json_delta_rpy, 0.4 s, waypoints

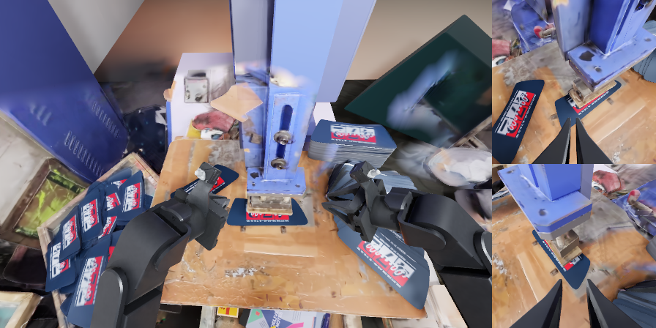R 517 -93 160, 48 64 -60, 79 -61 -1, 25. L 504 128 182, 64 -48 -61, -59 -80 1, 5. Camera 304 75 595, 58 2 -81, 1 -100 -2

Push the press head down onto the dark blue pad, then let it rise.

{"right": {"position": {"x": -16.3, "y": 27.8, "z": 47.3}, "rotation": {"roll": 1.4, "pitch": -2.1, "yaw": -6.2}, "grip": 0.00}, "left": {"position": {"x": -3.6, "y": -32.5, "z": 37.0}, "rotation": {"roll": -1.0, "pitch": -2.3, "yaw": -1.3}, "grip": 0.00}}
